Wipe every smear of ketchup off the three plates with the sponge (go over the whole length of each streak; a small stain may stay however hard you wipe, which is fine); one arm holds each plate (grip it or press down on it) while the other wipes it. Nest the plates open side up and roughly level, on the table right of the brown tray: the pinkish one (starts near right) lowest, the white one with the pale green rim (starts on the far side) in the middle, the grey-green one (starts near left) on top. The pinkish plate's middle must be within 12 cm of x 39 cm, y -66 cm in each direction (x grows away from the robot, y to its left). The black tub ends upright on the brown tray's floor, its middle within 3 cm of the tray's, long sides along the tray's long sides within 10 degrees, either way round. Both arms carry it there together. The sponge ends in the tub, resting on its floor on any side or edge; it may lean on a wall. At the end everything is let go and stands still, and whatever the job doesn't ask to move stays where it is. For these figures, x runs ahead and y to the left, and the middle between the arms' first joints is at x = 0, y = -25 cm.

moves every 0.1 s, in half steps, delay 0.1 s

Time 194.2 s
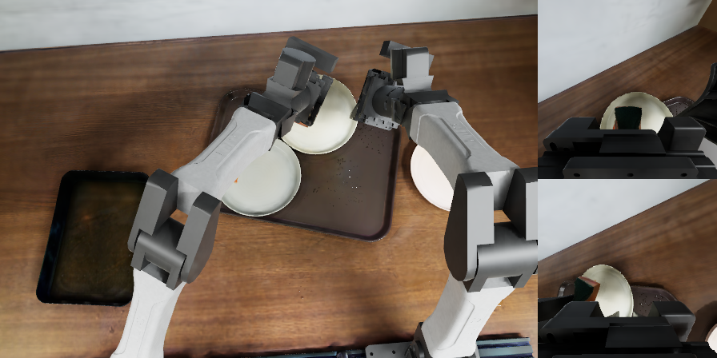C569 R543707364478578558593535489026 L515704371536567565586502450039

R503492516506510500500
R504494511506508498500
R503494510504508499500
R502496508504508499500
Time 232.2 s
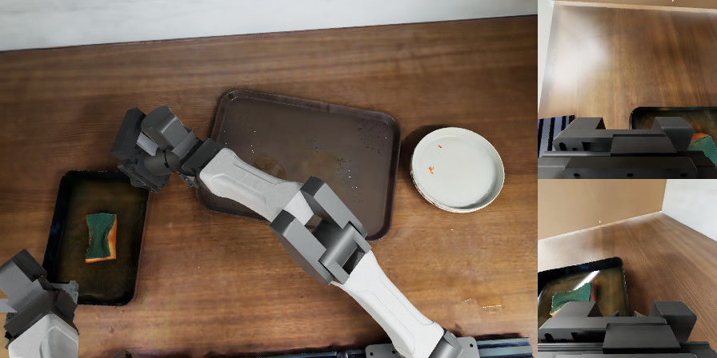C569 R427715334415552509518513597028 L400714269446583511503489599029

R480510509506502505500 L496508508
R481508506506502505500 L496502508
R485506505504502505500 L496498508
R488506502 L497496505
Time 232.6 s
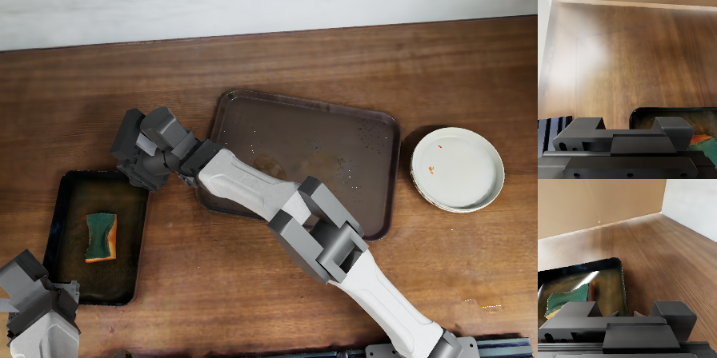C569 R426716335415551510518512598028 L400716270446583511503489599029

R488504502 L499496504
R488506502
R490506501
R490508501 L499498503
R490506501
R490506501
R490508501
R490508501
R490508501
R490508501
R490508501
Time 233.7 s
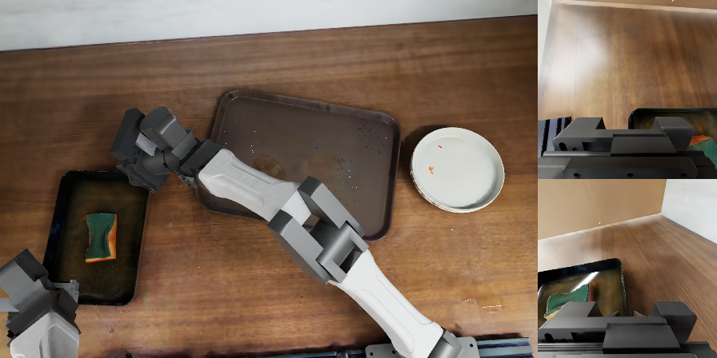C569 R426715335414551510518512598028 L399716270445583511503489599029

R492508501
R493506498
R497504499
hold
